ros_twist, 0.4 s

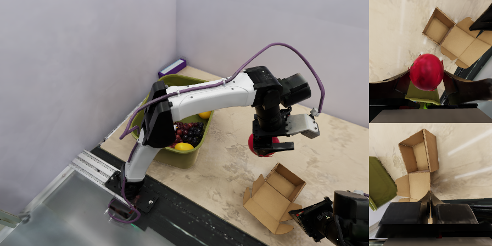R 178 -197 104, 56 23 -80, -38 -78 -49, 1. L 292 -32 211, 16 -40 -90, -95 -31 -3, 78. Camera -133 13 741, 55 31 -78, 50 -87 1

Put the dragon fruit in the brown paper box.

right_twist: {linear: {x: 0.000, y: 0.000, z: 0.000}, angular: {x: 0.00, y: 0.00, z: 0.00}}
right_gripper: {position: 0.000}
left_twist: {linear: {x: -0.010, y: -0.106, z: -0.047}, angular: {x: -0.04, y: 0.04, z: 0.12}}
left_gripper: {position: 0.068}
